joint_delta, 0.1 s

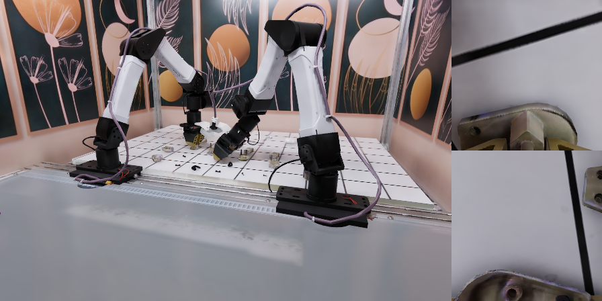R joints 46 109 54 -3 -24 -34, 248 36 16, 5 62 -78, 100 -7 0, 53. L joints -20 115 76 -51 0 85, 340 182 19, 0 1 -100, -96 28 0, 13. Camera -599 -283 295, 91 32 -28, 33 -94 0

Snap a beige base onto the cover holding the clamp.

R499491500492499499460 L500500500500500500487
